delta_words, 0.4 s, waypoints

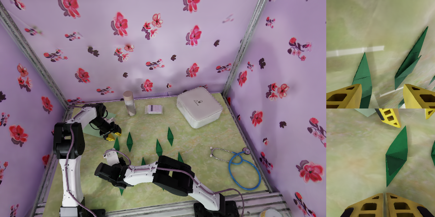R -259 856 348, -36 59 72, 89 -2 46, 0. L -275 864 497, 50 85 -13, 84 -45 29, 41. Camera 902, 0 77 64, 100 0 0

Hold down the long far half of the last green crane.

R left 5 up 1 away 5 cw 1 open 1 L right 1 up 9 near 5 tipnear 2 cw 1 tipright 3 close 1
